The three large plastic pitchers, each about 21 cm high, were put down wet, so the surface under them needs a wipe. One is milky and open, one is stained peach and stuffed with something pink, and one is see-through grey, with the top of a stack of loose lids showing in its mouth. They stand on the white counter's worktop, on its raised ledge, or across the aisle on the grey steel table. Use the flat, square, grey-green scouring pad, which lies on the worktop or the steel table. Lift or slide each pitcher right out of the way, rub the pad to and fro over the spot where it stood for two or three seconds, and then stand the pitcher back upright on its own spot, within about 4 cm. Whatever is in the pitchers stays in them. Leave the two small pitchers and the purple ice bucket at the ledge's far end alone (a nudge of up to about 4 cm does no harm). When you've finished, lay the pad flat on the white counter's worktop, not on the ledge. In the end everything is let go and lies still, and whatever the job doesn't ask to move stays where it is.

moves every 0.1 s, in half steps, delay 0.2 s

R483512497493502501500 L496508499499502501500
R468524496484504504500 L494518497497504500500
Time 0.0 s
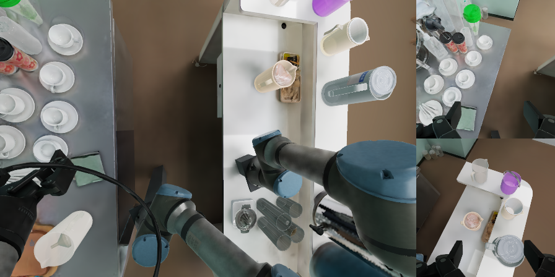C603 R679560290483588545593499537088 L442595233483587545595502533088

R431548487469508508500 L487538493494508500500
R407562482459510510500 L483552491493512501500
R384578474449512511495 L479564490490514501500
R380580472446512508495 L477568489490516501500
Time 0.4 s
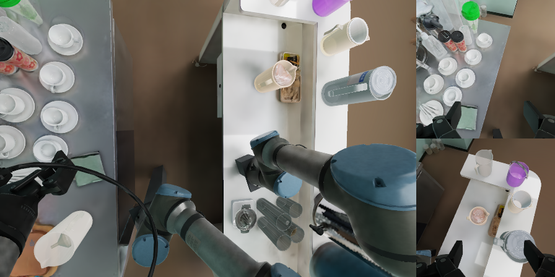C603 R669567288481593530594509532088 L440601232484589544596503528088

R377584469445514510493 L476570487490516501500
R376584471446514508500 L477570486490516501500
R379584471446514508495 L479568487492516500500
R379584471446512505500 L479568487492516500500
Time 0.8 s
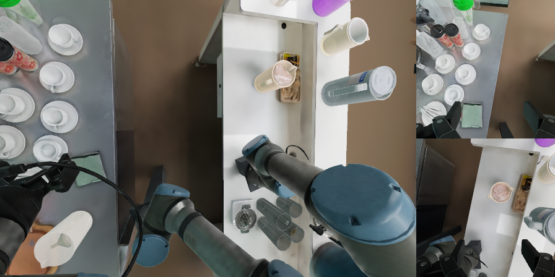C603 R650580284477597503595522521082 L437612230487591540598505520088

R379584471446512505495 L479568487493516501495
R379584471446512505500 L479568487491514503495
R380582472445514504500 L477568486490514501494
R379582471445514504500 L477568486490516501500
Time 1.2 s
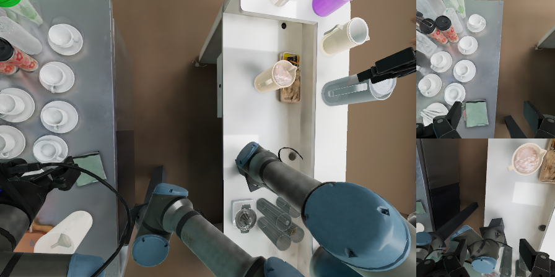C603 R625598278472591469595530502076 L433625227491593536599507508082

R376580471445514504500 L479568484492516500500
R376582471445512504500 L479568484493516501500
R377580472445512501494 L479566484492516500500
R377580469445512501494 L479566484492516500500
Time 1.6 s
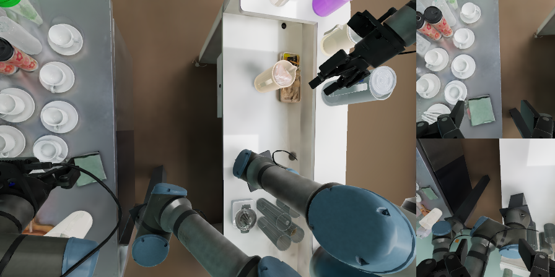C603 R605611273466577445594530485076 L429636225493594532600508499081

R376578471445514501491 L480566483492516500500
R376578471445512501500 L480568483493516501500
R376578471445512501495 L480568483493516501500
R377578469445512501500 L480568483493516501500
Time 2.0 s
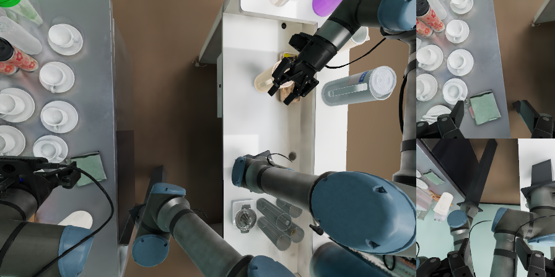C603 R580627268460550423591521466067 L425649222496596528599508487081

R377578469443514500500 L480566483493516501495
R377578469445514498500 L480566483493516501495
R376578468445514498500 L480566483492516500495
R376578468446512497500 L482566481492516500500
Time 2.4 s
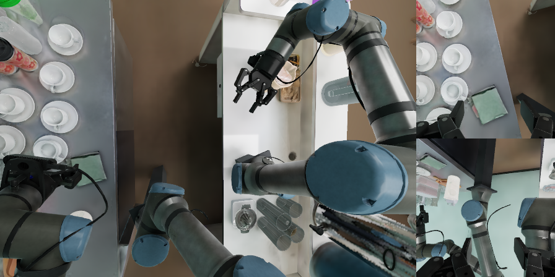C603 R560639263454525415589509455065 L422660219497597524597508478079

R379578468445512495494 L482566481492516500500
R379578468445514495494 L482566481493516501500
R380578467445516495492 L482568481493516501500
R380580467446514494500 L482568481493516501500
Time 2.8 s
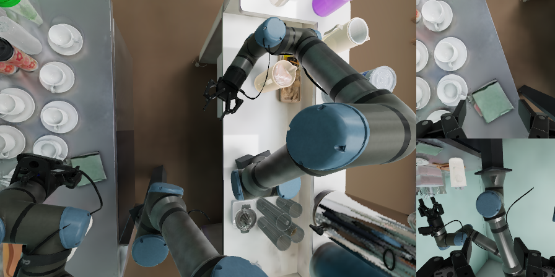C603 R535655256446493416584487447059 L418673216499598519594507467076

R381582465446514491495 L483568480494516500500
R383584467446514488500 L482568479494516500500
R386588464448516484495 L482568479493518501495
R387590462449514483500 L482568479493518501495
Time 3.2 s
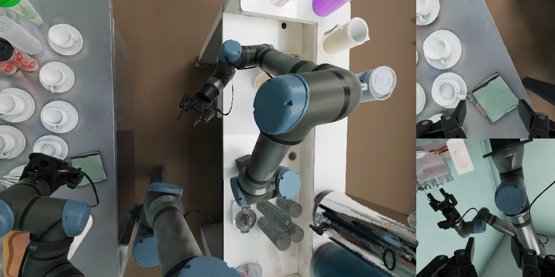C603 R514670250437469429577465447054 L415685213500599515590506457076

R390596460451514478500 L482570479493518501495
R393598460451514476500 L482572479492518500500
R403604458454514470495 L482574479492518500500
R406606458454514467495 L482574476493518501500
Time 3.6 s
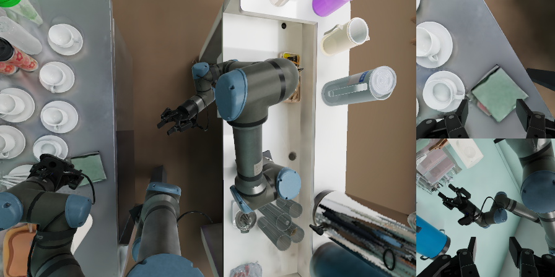C603 R496684244428458445568443455052 L412696209501599511585505448070

R415610460456512462492 L482572476493518501500
R421612463456510459500 L482572476493518501500
R431618467459510453495 L483572477493518501500
R437622470461510449500 L482574476493518501500
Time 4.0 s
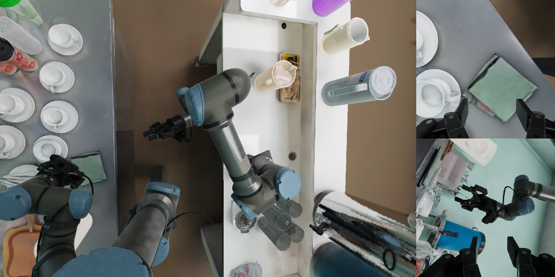C603 R477706236413464466546416473044 L408711205501600506578503437070

R448626473465508445500 L485572476493518501495
R458626474468506445500 L483568477493518501495
R473600479476504456500 L486552483496514501495
R483574483483504469500 L490538487497510500500
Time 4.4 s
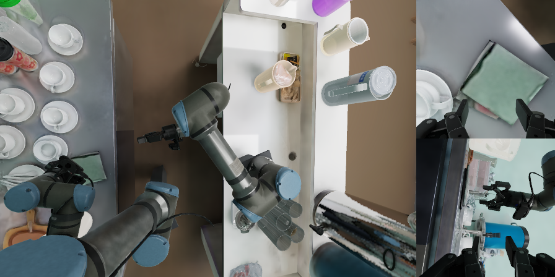C603 R467728232403488477514401493042 L405724201500600502570501429065

R492534491492502486500 L496518493
R496516496497500494500 L497506497
hold
hold
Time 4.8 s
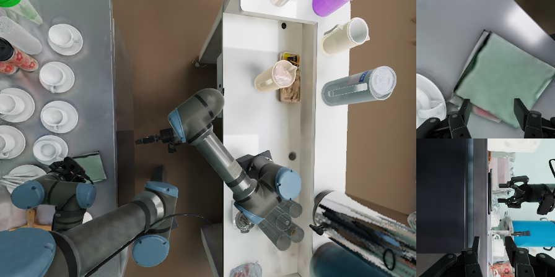C603 R465738230402500479500400500042 L404729199500600501567500426065

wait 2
L501504499
L506508500
L511516500500504500500
L518522502
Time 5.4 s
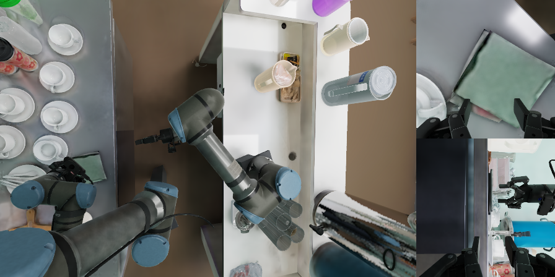C603 R465738229402500478500400500042 L404729199500600501567500426065

L521526502500506500500
L523526503500506500500
L517522503
L514516503
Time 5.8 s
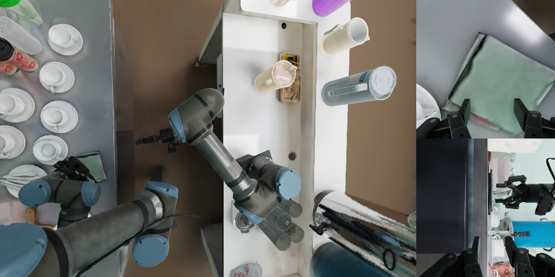C603 R465738229402500478500400500042 L406732199500600501565501424065

L508508500
L506504500
hold
hold
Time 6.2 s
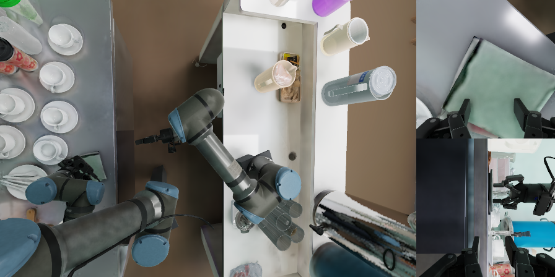C603 R465738229402500478500400500042 L408735200500600501564501423065

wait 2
L503504500
L501506501
L500504500
L500504500
L500504500
L500506500
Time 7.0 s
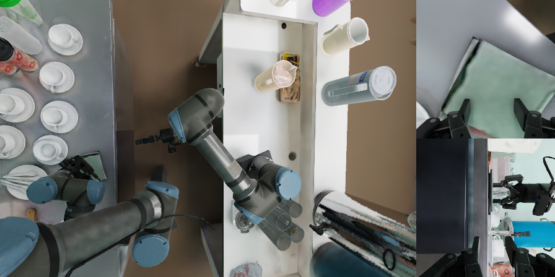C603 R465738229402500478500400500042 L408735200500600500564500423065

L500504500
L500504500
L500504500
L499506499
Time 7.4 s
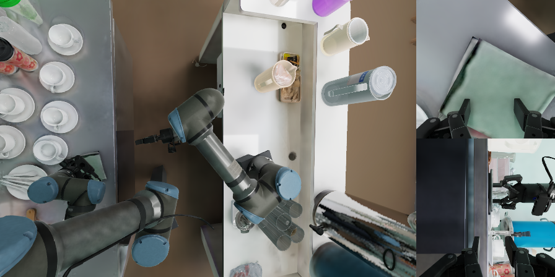C603 R465738229402500478500400500042 L408736200500600500564500423065

L499506499
L500504500
L500500500
hold
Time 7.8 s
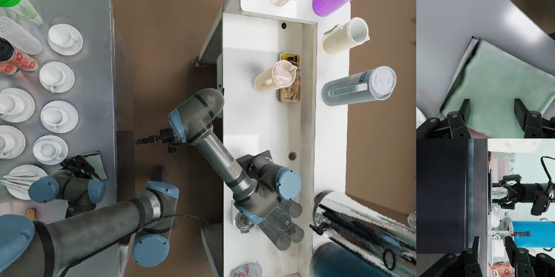C603 R465738229402500478500400500042 L408737200500600500564500423065

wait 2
L500500500
hold
L504500504
L508500511
L522502526
L532502536
L542502546
L545502548
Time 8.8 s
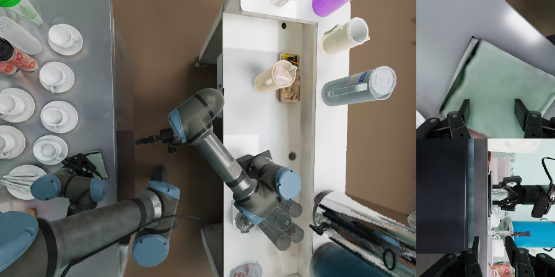C603 R465738229402500478500400500042 L410737202500600501564501423065

L549502553
L549502553500498500500
L551502551
L551502551
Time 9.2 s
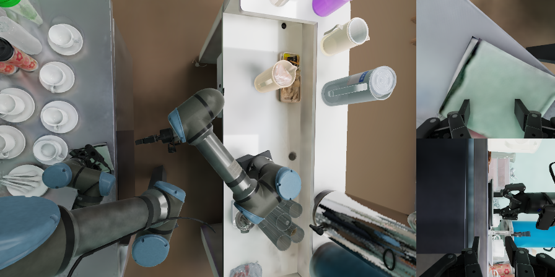C603 R465738229402500478500400500042 L419737213500600501564501423065

L548502548
L544502547
L532502536
L524502527499498499500
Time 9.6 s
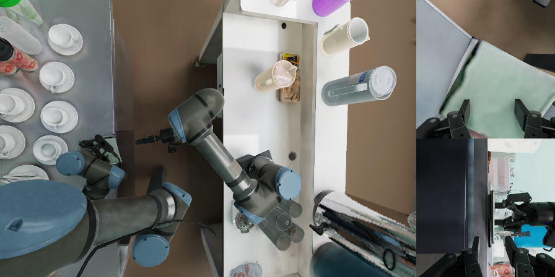C603 R465738229402500478500400500042 L427737221499600501565501424065

L511502511
L504500504
hold
hold
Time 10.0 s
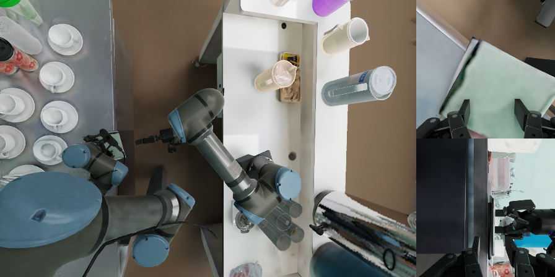C603 R465738229402500478500400500042 L431737225500600500565500424065

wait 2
R493498499 L500492500
R486498497 L497482500
R469494494 L494460500
R458490494 L492444500
R448488493 L489430500
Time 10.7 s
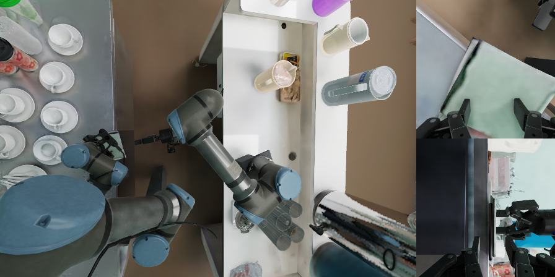C603 R463738229402500478500400500042 L430735225500600500565500424065

R446490491 L486426500
R446492488 L484430501
R448494490 L484434501
R452494491 L489454500
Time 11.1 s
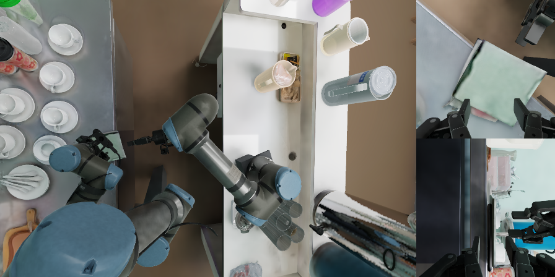C603 R455737228402500478500400500042 L429723225500600500565500424065

R455496491 L492468500
R463496491 L496488501
R469496491 L496494501
R480496494
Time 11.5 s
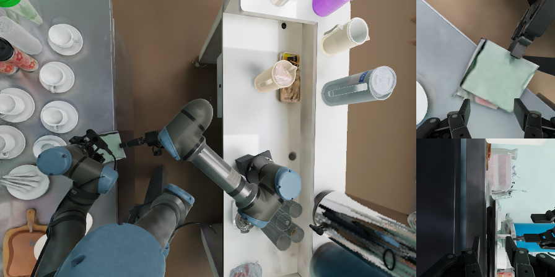C603 R446736226402500478500400500042 L427715225500600500565500424065

R486496497
R493496499500500500460
R496496499500500500460
R499496499500500500460
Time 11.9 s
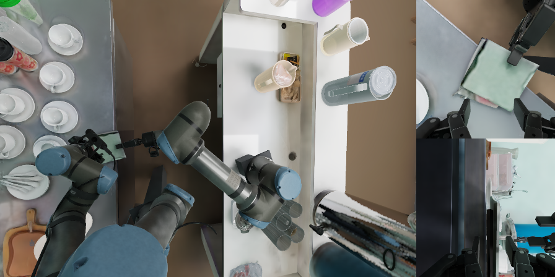C603 R443736225402500478500400500041 L427715225500600500565500424065

R499496501500500500476
R499496501500500500491
R499498501500500500490
R500500500500500500490
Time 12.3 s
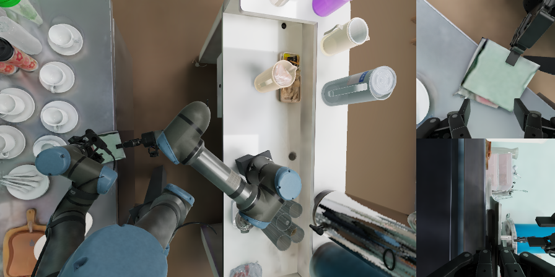C603 R443736225402500478500400500010 L427715225500600500565500424065

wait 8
R500494500 L501494501499498496500
R503486500 L501490501497494491500
R511470503 L503474503493486479500
R520460506 L504464504489482472500
R537448509 L506448506486476463494
